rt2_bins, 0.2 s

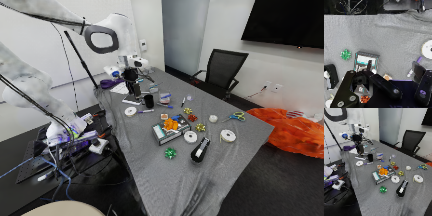R 389 -255 284, -15 -10 -98, 2 99 -11, 88. Camera 272 -723 618, 39 63 -67, 81 -58 -6

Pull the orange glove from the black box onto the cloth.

0 144 116 116 131 124 124 0
